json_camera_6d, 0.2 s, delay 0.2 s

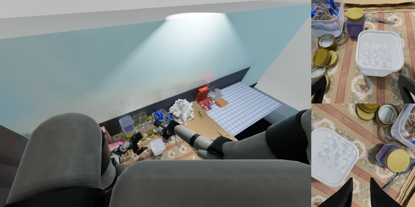R 63 237 840, -22 50 84, 56 -64 53, 21. L -88 291 818, 72 9 69, 48 64 -60, 89. Base. Camera 967, -1 -69 -72
{"right": {"position": [0.063, 0.237, 0.840], "rotation": [-0.803, -0.579, 0.140, 0.555, -0.642, 0.528], "gripper": 0.021}, "left": {"position": [-0.088, 0.291, 0.818], "rotation": [0.497, -0.762, -0.416, 0.485, 0.641, -0.595], "gripper": 0.089}, "base": [0.000, 0.000, 0.000]}

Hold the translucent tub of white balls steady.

{"right": {"position": [0.047, 0.256, 0.849], "rotation": [-0.847, -0.516, 0.130, 0.488, -0.655, 0.577], "gripper": 0.022}, "left": {"position": [-0.079, 0.320, 0.830], "rotation": [0.495, -0.741, -0.453, 0.408, 0.659, -0.632], "gripper": 0.089}, "base": [0.000, 0.000, 0.000]}
